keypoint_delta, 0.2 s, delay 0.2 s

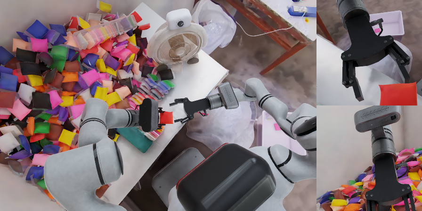R 68 721 165, -96 4 -26, -26 0 97, 63. L 14 737 144, 58 80 16, -2 21 -98, 45. Camera 849, 0 97 26, 100 0 0

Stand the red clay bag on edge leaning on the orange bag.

R500500500501500496499500505 L498516503542459526520479492
